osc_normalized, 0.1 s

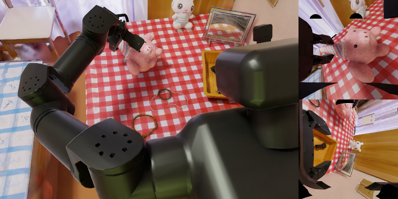R 484 -243 151, 82 10 -56, 14 -99 2, 108. L 661 201 116, 58 -5 -81, -58 67 -46, 38. Camera -88 208 807, 53 -10 -84, -19 -98 1

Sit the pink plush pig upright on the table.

[0.000, 0.000, 0.000, 0.000, 0.000, 0.000, -1.00, 0.016, -0.050, 0.057, 0.077, -0.104, -0.089, 0.91]
